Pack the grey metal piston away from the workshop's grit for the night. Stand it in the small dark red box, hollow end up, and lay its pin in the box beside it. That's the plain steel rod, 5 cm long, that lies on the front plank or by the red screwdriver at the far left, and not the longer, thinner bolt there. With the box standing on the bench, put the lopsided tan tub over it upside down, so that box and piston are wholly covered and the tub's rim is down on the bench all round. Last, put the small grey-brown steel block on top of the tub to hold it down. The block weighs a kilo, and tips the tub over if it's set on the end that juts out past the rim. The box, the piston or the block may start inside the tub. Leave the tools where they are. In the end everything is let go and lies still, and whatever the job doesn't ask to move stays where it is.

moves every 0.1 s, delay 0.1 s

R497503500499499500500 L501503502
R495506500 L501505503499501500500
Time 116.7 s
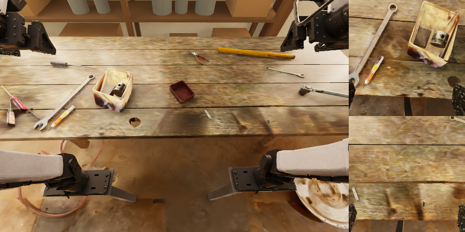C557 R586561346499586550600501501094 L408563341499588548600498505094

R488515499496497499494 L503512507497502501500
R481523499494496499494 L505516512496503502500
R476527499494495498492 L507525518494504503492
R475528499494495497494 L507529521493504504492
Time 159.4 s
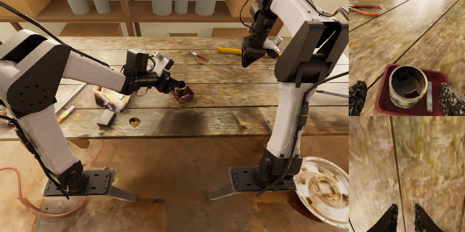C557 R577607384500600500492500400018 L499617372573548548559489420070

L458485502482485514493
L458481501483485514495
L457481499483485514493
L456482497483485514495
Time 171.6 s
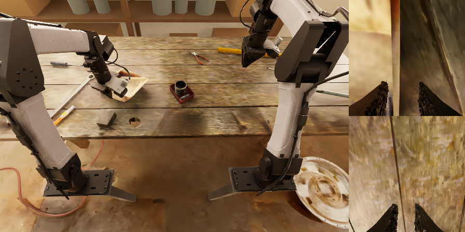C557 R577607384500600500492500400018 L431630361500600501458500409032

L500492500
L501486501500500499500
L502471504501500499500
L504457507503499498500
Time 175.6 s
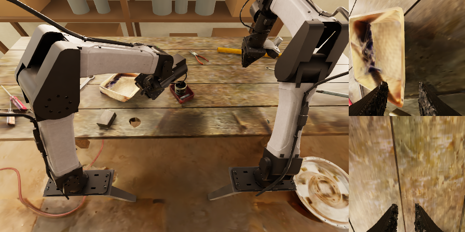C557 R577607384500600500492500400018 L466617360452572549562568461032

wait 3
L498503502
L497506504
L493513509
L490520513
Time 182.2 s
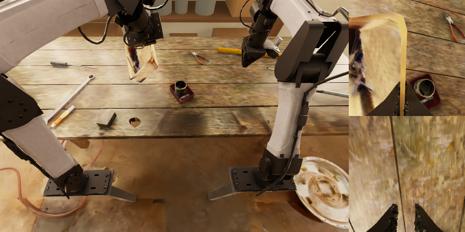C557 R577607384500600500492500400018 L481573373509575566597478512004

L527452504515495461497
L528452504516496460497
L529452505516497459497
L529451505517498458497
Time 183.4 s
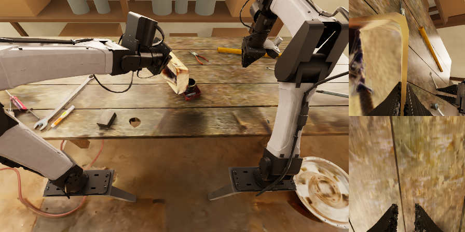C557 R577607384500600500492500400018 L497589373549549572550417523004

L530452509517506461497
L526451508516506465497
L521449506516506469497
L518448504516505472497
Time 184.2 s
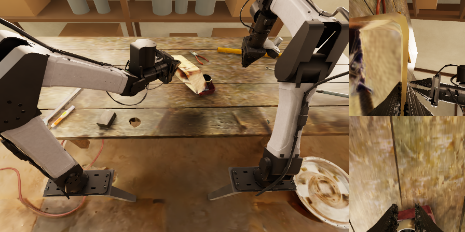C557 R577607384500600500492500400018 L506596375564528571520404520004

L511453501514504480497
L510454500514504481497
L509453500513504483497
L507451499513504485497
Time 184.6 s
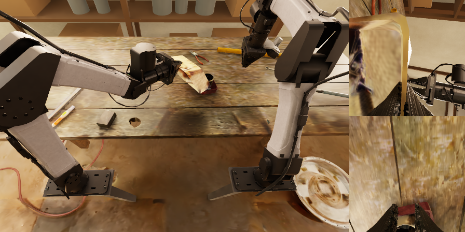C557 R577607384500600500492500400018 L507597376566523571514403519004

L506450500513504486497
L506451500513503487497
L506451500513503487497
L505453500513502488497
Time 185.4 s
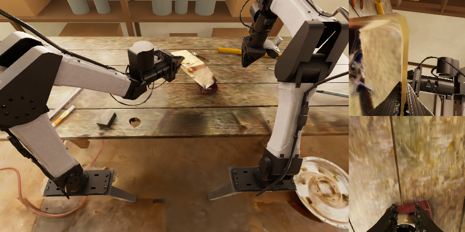C557 R577607384500600500492500400018 L509590375571513570505401513004

L499482501505499497497
L499487501503499498497
L499491501
L499495501
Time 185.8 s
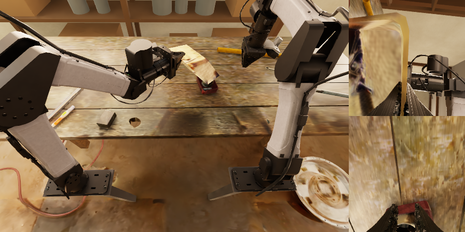C557 R577607384500600500492500400018 L509585375571507570501400508004

L500498501
hold
hold
L500502501
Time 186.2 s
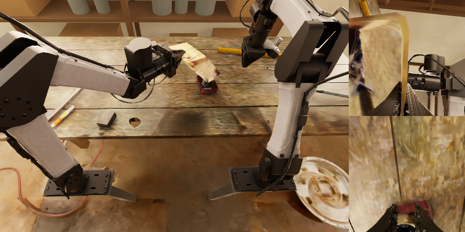C557 R577607384500600500492500400018 L509584375571506570500400508004

L500503500
L500503500
L500503500
L500503500
L500503500
L500503500
L500503500
R499500499501498500500 L499503501
R498500498502496499500 L500503500
R496499495504491498505 L500503500
R494491495508485497505 L500503500
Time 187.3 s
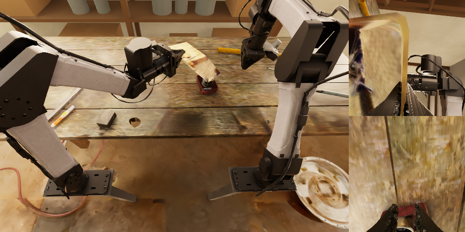C557 R577610382500600497493497400019 L509584376571505570500400507004

R493483494513480496507 L500503500
R491480495516475495505 L500503500
R490482496517473494507 L500503500
R490486499517472493505 L500503500
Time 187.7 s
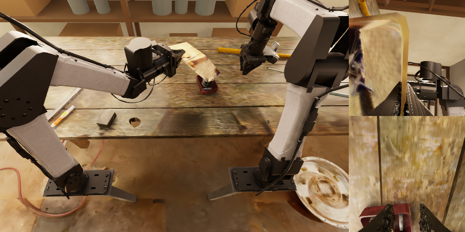C557 R575609376501600501510500400028 L509584376571505570500400508004

R491488500517471493508 L500502500
R491489500517471492505 L500502500
R492487500518471493507
R492486501518471493505
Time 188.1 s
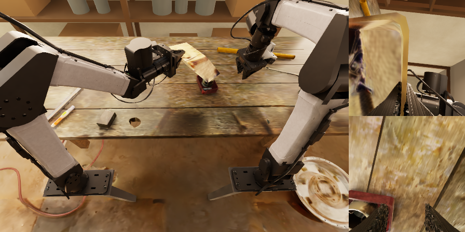C557 R572609371503599510536508407037 L509584376571506570501400508004

R491485501518471493508
R490486502518471493505
R489486501518471493507
R490486501518471493505
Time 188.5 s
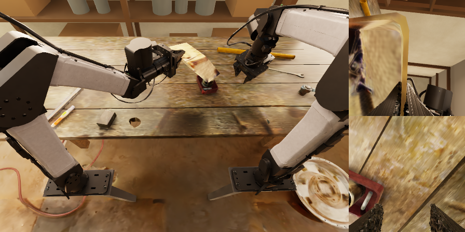C557 R569609365502598521562515423047 L509584376571506570501400508004

R489485501518471493508 L504500501500501500497
R489485501518471493505 L508500503500502500497
R487485501518471494507 L518499507500505500497
R486486500518471494505 L528500511500508500497
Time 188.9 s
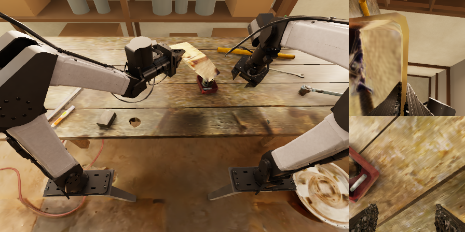C557 R567609360501596530579517441055 L510583376571505570500400507004

R485485501518471495508 L538507515499511501497
R483485500518470496505 L544518515497513503497
R483485500518470497507 L547524514496515505497
R481485500518469497505 L549525512496516505497
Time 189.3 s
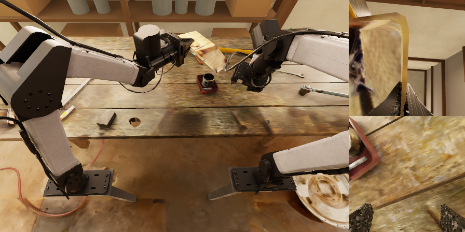C557 R565608355498593538592517464064 L519577383576501566498400504004

R480484500518469497508 L550523510496516505497
R479484500518469497505 L550523509496516504497
R479484499518469497507 L544530506496515505497
R479484498518469497505 L539537504496514505497
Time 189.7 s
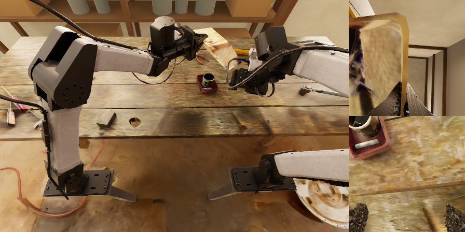C557 R562608350490589545599514495074 L534576389584500554498400503004

R479484497518468498508 L528551501495511505497
R479484497518468498506 L520560499496508505497
R478484497517468498507 L512565496496506504497
R479484497517470498505 L508560495498505503497
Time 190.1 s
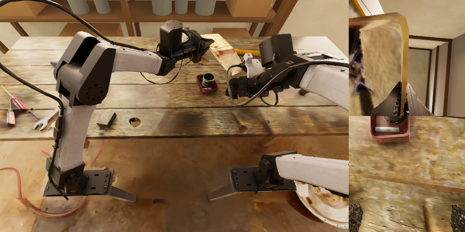C557 R559608346481586547598510520083 L539585391587504549501400506004

R483484501515476499500 L505545494500504501497
R484485502514479500500 L502540493501504500497
R485485503514482501500 L500538493501503500497
R486486502513483501500 L499539493501503500497
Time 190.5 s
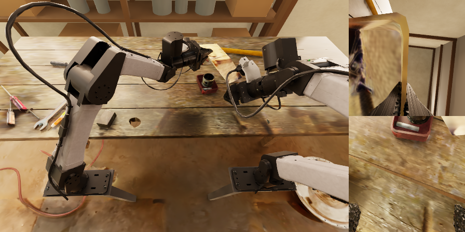C557 R556607343474584548591506540087 L539594391588506548503400507004

R487486504512486502500 L500538494
R488485507511489502505 L499538494499503501497
R490487507510491502505 L499535494499503501497
R490487507510492503500 L498534493
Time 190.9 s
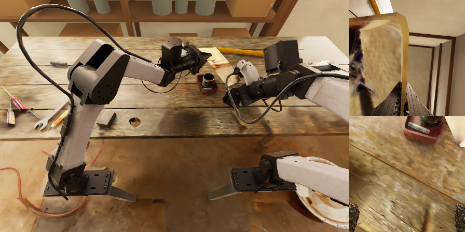C557 R555607341470583548587503550090 L539598390588505547502400507004

R491487506510493503500 L498535494
R491486507510494503500 L498535494
R492486508509495503500 L497536495
R492486509509496504500 L496536495
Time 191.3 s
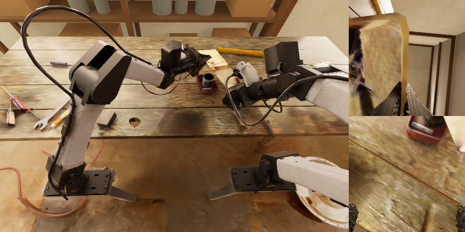C557 R554607340469582547585502553091 L539600389588504546502400506004

R492487509509496504500 L497533496
R492487509508496504500 L497530497
R493488509508497503500 L497528497
R495490508506498502500 L497527497
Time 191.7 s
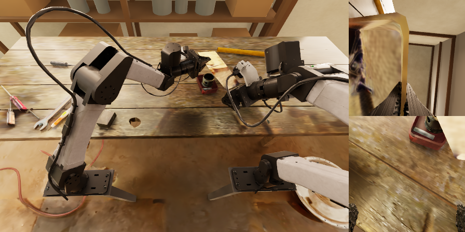C557 R553605341466580550583501555091 L539602389589504546502400506004

R497493505504499501500 L497528497
R499497503 L497528497
R500499501 L497526498498501502497
L498517499
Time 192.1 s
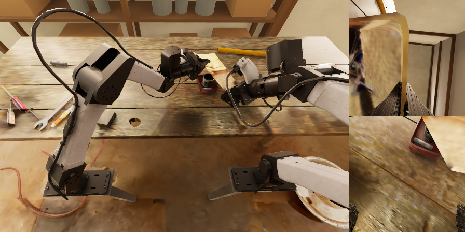C557 R552604343464577552583500556091 L538606388589505545502400507004

L499504500
hold
hold
hold
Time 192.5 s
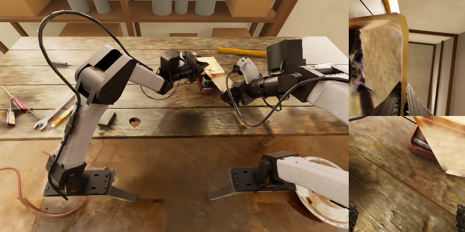C557 R552603343464577553583500556091 L538608388589506545503400507004

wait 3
L498503499500500501514
L496504499500500502500
L492508497499500504500
L487513496497501507490
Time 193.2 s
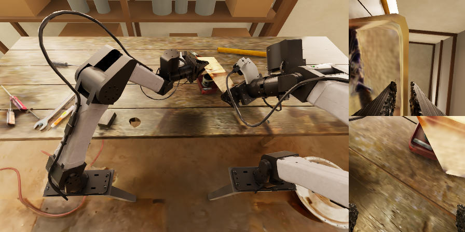C557 R552603343464577553583500556091 L537608388589505545502400505016

L484517494496501509493
L482517492495502511500
L483519490495502513517
L484518490495502514514
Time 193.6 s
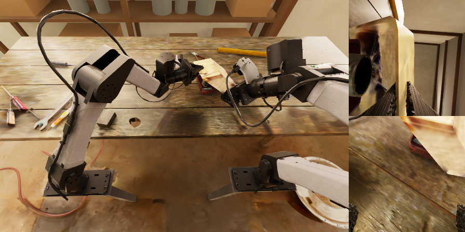C557 R552603343464577553583500556091 L532613387589509545508400505013

L485518490495502514522
L487513491496502513515
L489509492497502512523
L491505493497502511516
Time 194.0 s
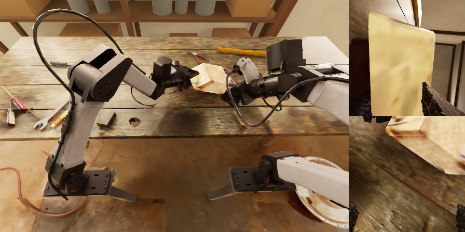C557 R552603343464577553583500556091 L527623385588522543520402508041

L493503494497502510508
L494501495497501509512
L495499496498501508512
L495498496498501507507
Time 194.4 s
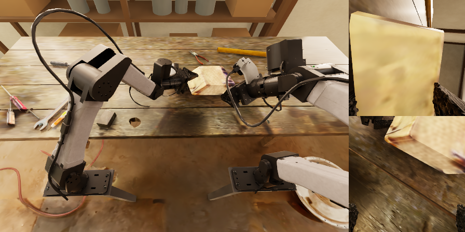C557 R552603343464577553583500556091 L526628383586529542529405509065

L495497497498500506500
L496495497497500505500
L496496497497499505500
L496496498497499505500
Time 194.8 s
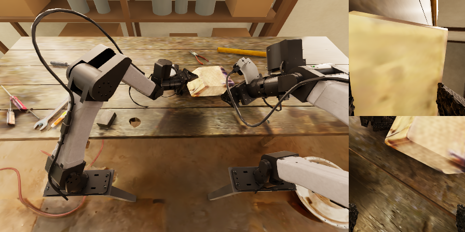C557 R552603343464577553583500556091 L525630383586532541531405508065

L496495498497499505500
L496495498497499505500
L496496498496499504500
L496495498496499504500
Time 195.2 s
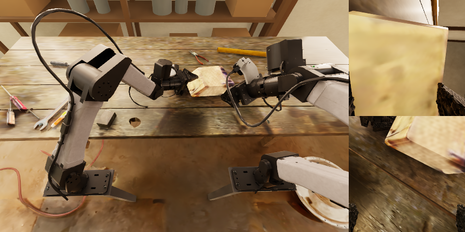C557 R552603343464577553583500556091 L525630383585532541532406507065

L496495498496499504500
L496496498496499504500
L497497499497499503500
L498500500498499502500
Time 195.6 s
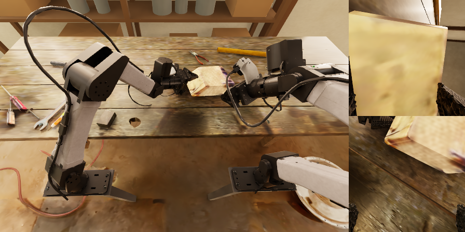C557 R552604343464577552583500556091 L525628382585535540534406509065

L499504500
L499504500
L500502500
hold
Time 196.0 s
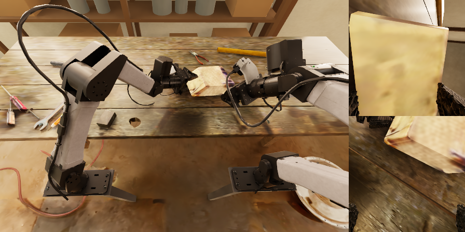C557 R552604343464577552583500556091 L524629382584537540536407511065

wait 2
R497500500 L498500500
R495500500 L497500500
R491501500500499500500 L491501498
R485501500500498501500 L487501498
R479503500500497501500 L482498497
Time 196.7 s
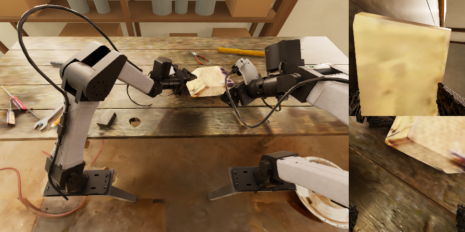C557 R551604342465578552582500557091 L523630382583538540536408512065

R475504501501497501500 L480497496501501500500
R471505502501496502500 L481491495
R469505504502497502500 L482486494
R468505506502497502500 L485472492501503498500
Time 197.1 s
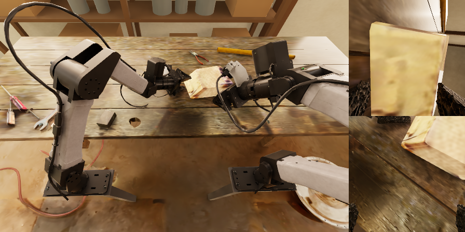C557 R543605340461579548578500563091 L516630382582539542537408513065

R468505506502498502500 L487461491501504498500
R478503508503500503500 L493469491500504499500
R477501508503500503500 L489471490498503500500
R474501508504499503500 L484478488496502502500
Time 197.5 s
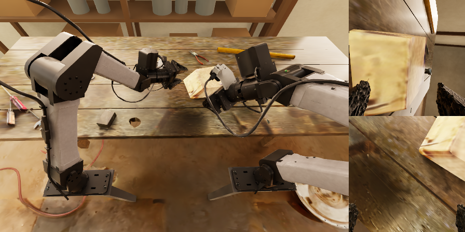C557 R535606339458579545574501567091 L511617382583535544535407508065

R477502507503499503500 L486490488494502503500
R475501508503498503500 L479491489495499504500
R472500508504498504500 L473495488494498505500
R465501507504497503500 L463499486493496507500
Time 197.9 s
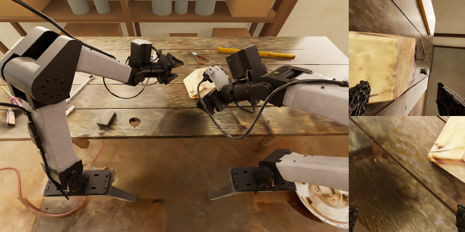C557 R529608338457579544572501569091 L506610381581537545537407510065

R462499507504496504500 L457498488493494508500
R462496509505497505500 L456500489494493508500
R461493511505497505500 L456503488493492509500
R460492510505497506500 L457506488493492510500
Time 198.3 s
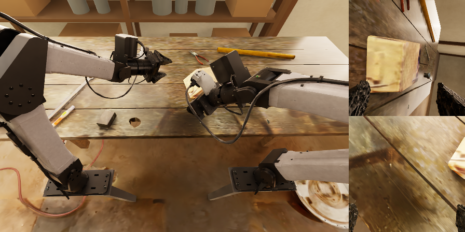C557 R519611337455580540567501574091 L492605378575543550541410516065

R460493510505497506500 L456507488492492510500
R460495508505497506500 L455507488492492510500
R459496508505497505500 L455507488492491510500
R459495508505497505500 L455508487492491510500
